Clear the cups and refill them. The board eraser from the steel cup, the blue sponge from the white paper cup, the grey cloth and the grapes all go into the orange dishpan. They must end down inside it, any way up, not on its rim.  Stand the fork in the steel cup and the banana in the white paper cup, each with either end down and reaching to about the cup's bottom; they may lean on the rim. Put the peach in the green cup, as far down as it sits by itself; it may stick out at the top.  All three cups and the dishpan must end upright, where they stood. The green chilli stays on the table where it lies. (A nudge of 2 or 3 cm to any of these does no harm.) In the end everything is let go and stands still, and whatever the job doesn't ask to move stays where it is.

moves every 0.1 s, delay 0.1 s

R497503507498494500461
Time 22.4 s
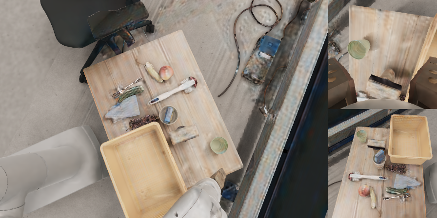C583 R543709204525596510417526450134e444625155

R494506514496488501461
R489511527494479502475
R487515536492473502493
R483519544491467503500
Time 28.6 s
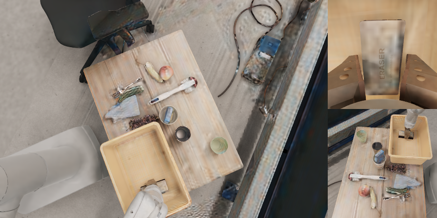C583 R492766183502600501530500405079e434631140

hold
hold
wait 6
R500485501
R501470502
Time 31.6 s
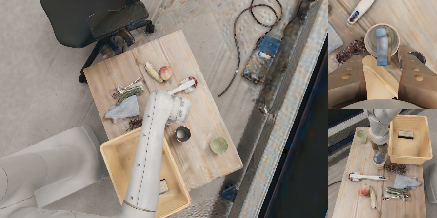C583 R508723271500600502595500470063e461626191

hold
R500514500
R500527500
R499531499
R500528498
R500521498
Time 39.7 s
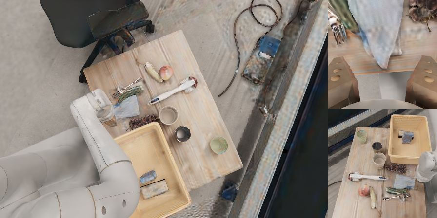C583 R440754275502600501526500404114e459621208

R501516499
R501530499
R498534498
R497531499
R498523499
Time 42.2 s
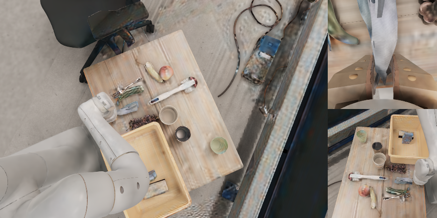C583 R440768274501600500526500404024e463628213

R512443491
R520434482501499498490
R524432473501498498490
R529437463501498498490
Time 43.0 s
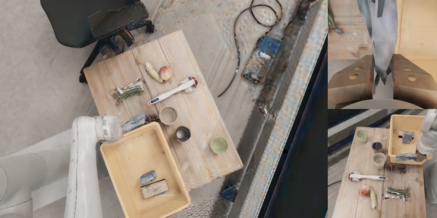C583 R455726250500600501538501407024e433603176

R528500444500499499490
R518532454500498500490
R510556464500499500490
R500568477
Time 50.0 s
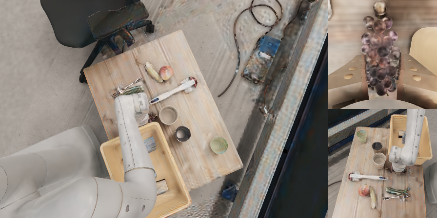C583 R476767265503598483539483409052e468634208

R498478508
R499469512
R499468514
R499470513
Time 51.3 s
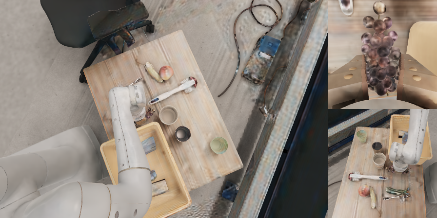C583 R474754270503598483539483409052e464627208

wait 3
R497490502
R494480503
R488461505
R484446506
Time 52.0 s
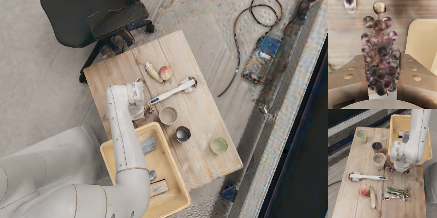C583 R472748271503598482539483409052e461623207

R486441498
R489443488
R498464463
R505484444
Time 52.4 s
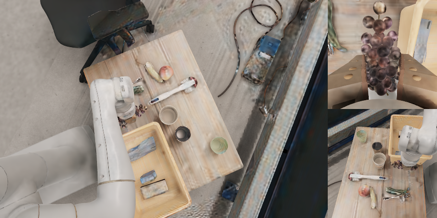C583 R466727268503598483540483410052e451613199

R511501429
R513508426
R513517425
R514522426
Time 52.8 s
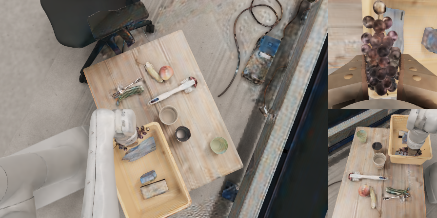C583 R469728242503599483541483410052e441607181

R510539442
R506554457
R499558478
R497553490
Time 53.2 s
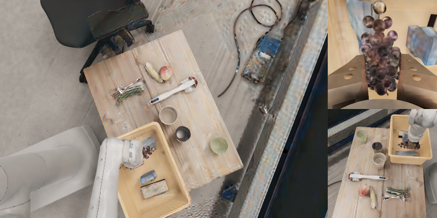C583 R473743222505598483539483410052e440610171

R497541498
R496531498
R497521499
R497515499
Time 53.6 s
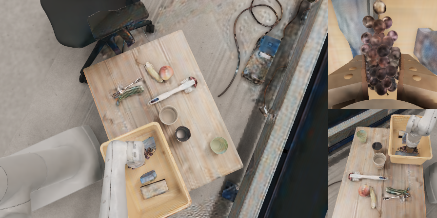C583 R473757221504598483539483409051e449618173

R498509499500500500528
R498505498500500500528
R498503499500500501523
R499502499500501501505
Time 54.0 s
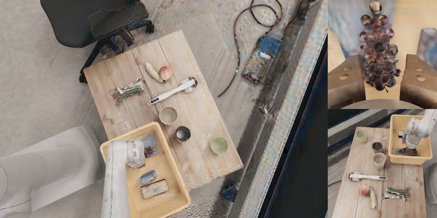C583 R473760221504598483539483410076e450620174

R499502499
R499502499
R499502499
hold
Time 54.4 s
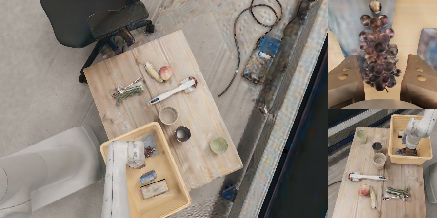C583 R473760221503598483539483409078e451620174

hold
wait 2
R500485501
R500470502
R505447507
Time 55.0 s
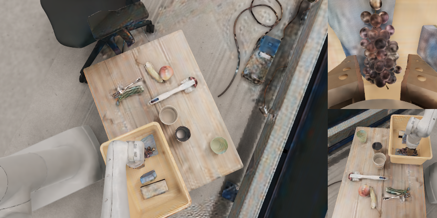C583 R472758221502598482539483409078e449618173

R507433511
R511430523502500498534
R513433532502500498534
R517447548503499498521
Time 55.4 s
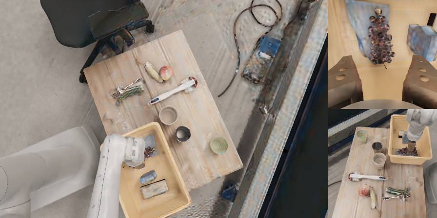C583 R474733227501599483538484409099e439608173

R520460561503499498500
R520479568503499500500
R520494572504499501500
R519508572503498501500
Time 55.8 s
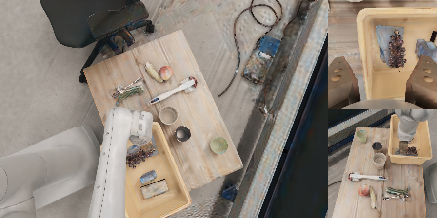C583 R483719251503599488537488408112e443608183

R519516571503498500500
R518522570503499501500
R517524569503499501500
R517526569
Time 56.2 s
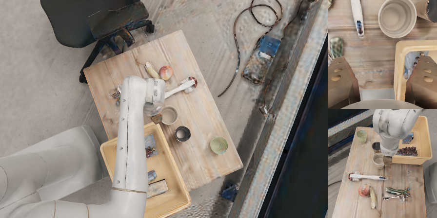C583 R492724279503600494537493408112e457618203

R517527569502499501500
R516528569503499501500
R516528567503499501500
R514526559
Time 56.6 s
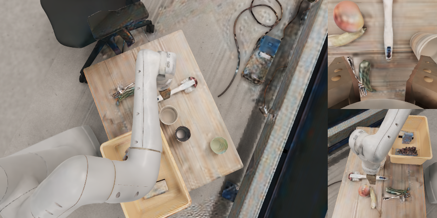C583 R501733306502600498537498407112e466631225

R512525552501499501500e503527552
R509521540e500520540
R505518530501499500500
R501511515
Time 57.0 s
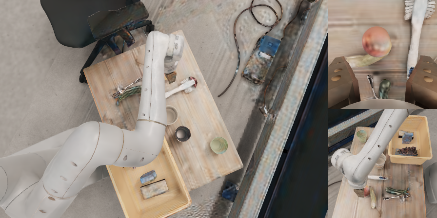C583 R506742325501600501537500407112e468641242

R500505504
hold
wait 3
R500517500
R500535500
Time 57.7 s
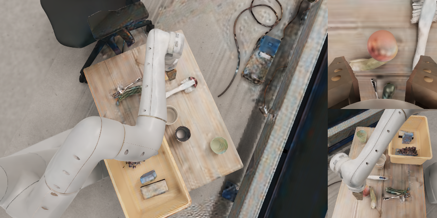C583 R507744328501600501538501407112e468644246

R499543498
R499540498
R499529498
R499520498
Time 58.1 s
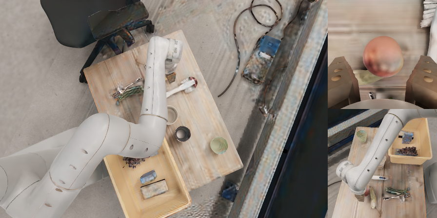C583 R507759328501600501538501408112e470650248

R500509499500500500460
R500503499500500500460
R500500500500500500460
R500500500500500500460
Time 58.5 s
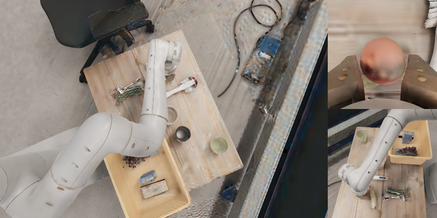C583 R507762328501600501538501408074e471653248

R500500499500500500460
R500500500500500500460
R500500500500500500460
R500500500500500500460
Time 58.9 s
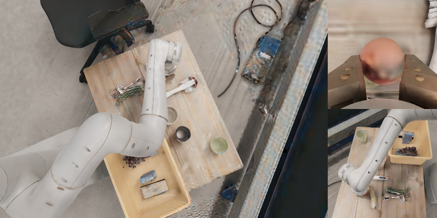C583 R507762328501600501538501408067e471652248

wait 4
R500490499
R501481499
R507463491
R512451484
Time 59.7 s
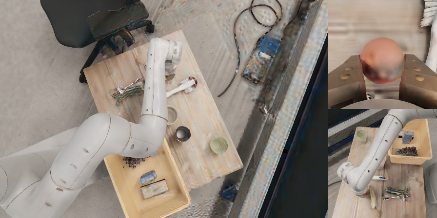C583 R507758327501600500538500408067e470650246

R525454467
R534464455
R540476443
R542483440
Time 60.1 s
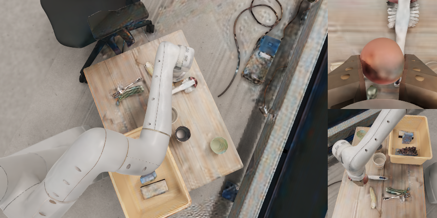C583 R516743313501600501540501408067e470642235

R542486439
R542486439
R542486439
R541487439
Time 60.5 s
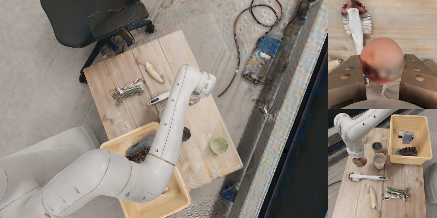C583 R532738290501600501540501408067e472641221

R540488440
R540490440e502501478
R540491440e503503482
R540490440
